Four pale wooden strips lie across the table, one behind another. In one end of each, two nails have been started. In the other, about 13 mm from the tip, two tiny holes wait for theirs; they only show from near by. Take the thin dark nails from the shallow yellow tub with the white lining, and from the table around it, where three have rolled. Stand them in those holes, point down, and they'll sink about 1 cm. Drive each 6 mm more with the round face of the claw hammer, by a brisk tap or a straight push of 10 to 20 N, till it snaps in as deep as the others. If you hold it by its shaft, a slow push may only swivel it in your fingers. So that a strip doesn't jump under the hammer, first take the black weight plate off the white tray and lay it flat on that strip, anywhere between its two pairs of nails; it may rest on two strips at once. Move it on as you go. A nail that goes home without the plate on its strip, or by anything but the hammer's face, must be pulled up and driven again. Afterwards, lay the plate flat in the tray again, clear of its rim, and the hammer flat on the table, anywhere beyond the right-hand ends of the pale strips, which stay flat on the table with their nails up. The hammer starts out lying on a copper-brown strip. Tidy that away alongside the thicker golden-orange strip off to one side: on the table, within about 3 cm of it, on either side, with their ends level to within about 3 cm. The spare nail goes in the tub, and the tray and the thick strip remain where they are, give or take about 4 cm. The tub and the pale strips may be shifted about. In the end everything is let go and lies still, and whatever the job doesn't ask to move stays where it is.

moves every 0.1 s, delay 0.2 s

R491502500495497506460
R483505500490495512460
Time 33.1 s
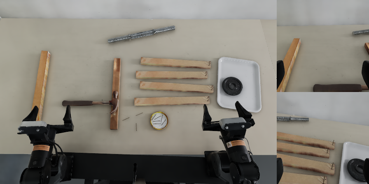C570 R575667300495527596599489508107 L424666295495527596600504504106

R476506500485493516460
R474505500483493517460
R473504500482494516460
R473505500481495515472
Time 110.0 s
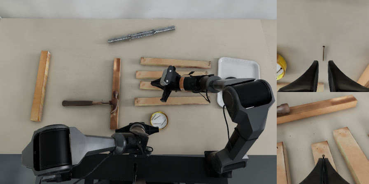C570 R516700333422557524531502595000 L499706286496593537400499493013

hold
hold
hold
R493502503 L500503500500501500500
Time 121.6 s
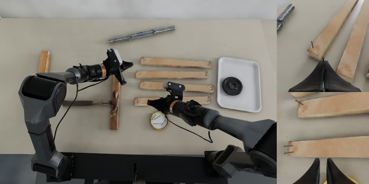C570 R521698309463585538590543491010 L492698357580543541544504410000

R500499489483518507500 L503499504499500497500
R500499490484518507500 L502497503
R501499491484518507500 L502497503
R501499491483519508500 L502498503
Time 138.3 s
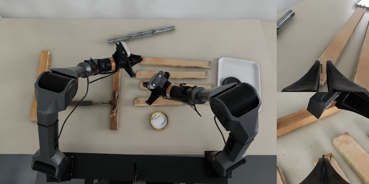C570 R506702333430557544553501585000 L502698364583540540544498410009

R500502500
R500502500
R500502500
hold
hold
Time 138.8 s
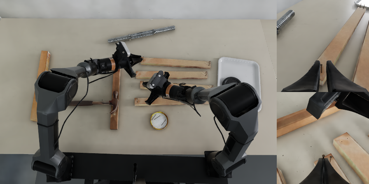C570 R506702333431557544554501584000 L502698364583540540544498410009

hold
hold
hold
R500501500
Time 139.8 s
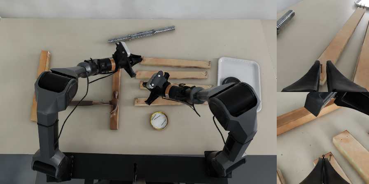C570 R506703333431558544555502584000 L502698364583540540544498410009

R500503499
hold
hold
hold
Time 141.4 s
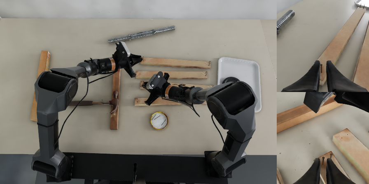C570 R507705333432558544555501584009 L502698364583540540544498410009

R507482496
R509480495
R524483497500506494500 L502498493505502505500
R537487499500512490500 L505495486510504510500
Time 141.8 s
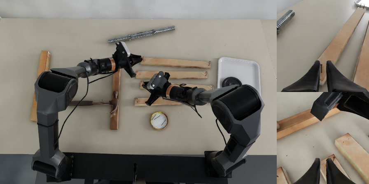C570 R507699331430557544554501584009 L502698364583540540544498410009

R536494500500512490500 L504495487511504510500
R540496501500514489500 L508494484512506511500
R543495501499516489500 L508494483513506512500
R539495501499514490500 L506495485511505511500
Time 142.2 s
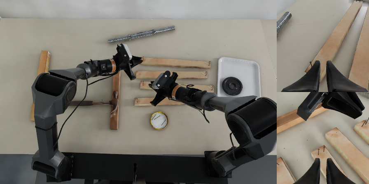C570 R516694330440562551562496579009 L503696360580544540539512409009

R542495501497516490500 L507495485512505511500
R545495500496517490500 L507495484512506512500
R540496500496515492500 L506497486511505511500
R542498498495516492500 L507497484512506511500
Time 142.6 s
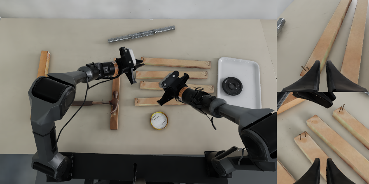C570 R528691330456568558573489568009 L505694354577549541530529409009

R544498498493517493500 L507497482513507512500
R538499498494515494500 L506497485510506510500
R540499497492516495500 L507497484511507511500
R542498496491517495500 L507497482512508513500
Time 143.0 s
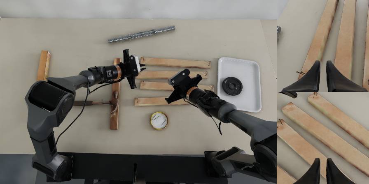C570 R541690330471574561582487555009 L507692349573554541517544412009

R533498497493514497500 L505499486510506510500
R533497499492516498500 L506499484511508511500
R536495500491518499500 L506499483512509513500
R541495500489521500500 L508498479514511515500
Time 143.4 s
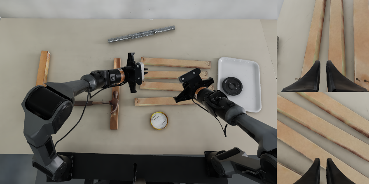C570 R551690328483580558589487544009 L508691344570557542504556417009

R542496498487522501500 L509498477515512516500
R540497498486521503500 L509499476515513516500
R539498497486520504500 L508501477514513516500
R536499497487519505500 L507502477514514516500
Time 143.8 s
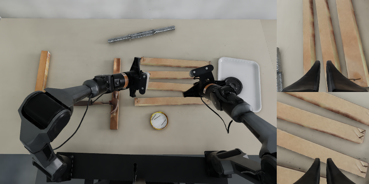C570 R565689327496587550597492522009 L511690337566562542481568429009

R535501496486519506500 L507502477514514516500
R523502497489513504500 L507502477514514516500
R512502498493507503500 L507503477513514516500
R503501500497502501500 L507504477513515516500
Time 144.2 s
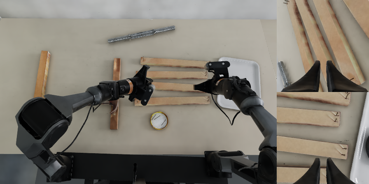C570 R576688327500592539600499502009 L514690330561567542458572445009

R502501501 L507504477512515516500
L507505476512516516500
L507505476512516516500
L507506477512516516500
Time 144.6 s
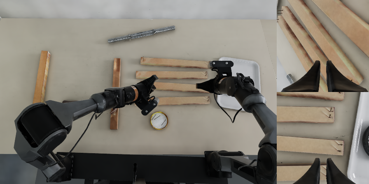C570 R576688326500593537600499501009 L516690322557572541437570465009

L507506477512516516500
L507506478513517516500
L508505478513518516500
L508505479512518516500
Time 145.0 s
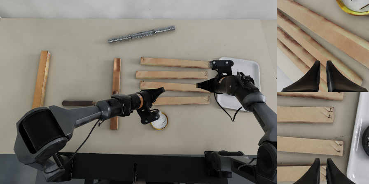C570 R577689326500593536600499501009 L519693314551576539421560486009

L508505479512518516500
L509506480511518516491
L509507480510518516491
L509510480509518516500
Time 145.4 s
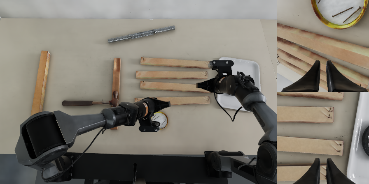C570 R577689326500593536600499501009 L521694307546580540412545511000

L508511479509518517500
L507512478509518517500
L507513479509518517500
L507513480508517516514
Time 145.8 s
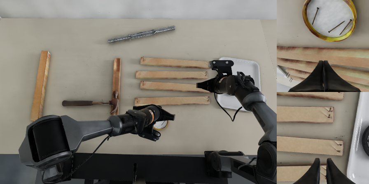C570 R577689326500593536600499501009 L524696300540583539410527534000

L507512482507516515509
L505510485506513512505
L504511489505510510500
L503511493503507508500
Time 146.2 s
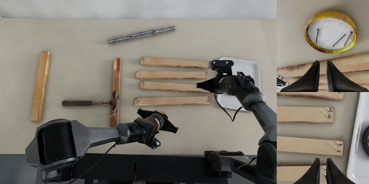C570 R577689326500593536600499501009 L526699294535585539416511552008

L503511494503505507500
L503511495503505506500
L503511495502505505500
L504510495503506505500
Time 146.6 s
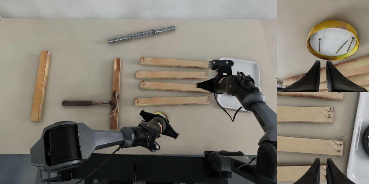C570 R577689326500593536600499501009 L527701292532587539418504558008

L503508497503505505500
L503505498502504504500
L502503499501502503500
L501503500
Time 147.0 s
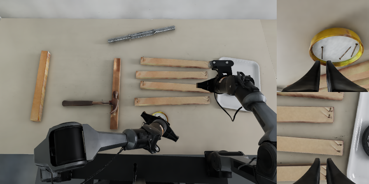C570 R577689326500593536600499501009 L527703290530587539421501561008

L501503500
L500504499
L500503499
L500502499
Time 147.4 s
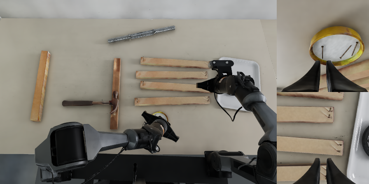C570 R577689326500593536600499501009 L528704291530587539421499562008

hold
hold
hold
hold
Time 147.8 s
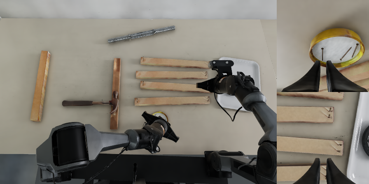C570 R577689326500593536600499501009 L528704290529587539421498562008

L501503501500501500500
L502506501
L503508502
L503508503
L503505503
L504504503
L503505503
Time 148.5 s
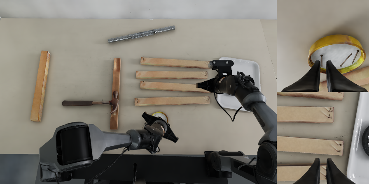C570 R577689326500593536600499501009 L527707290527588539422497562008

L503506503
L503507503
L502505503
L501503503
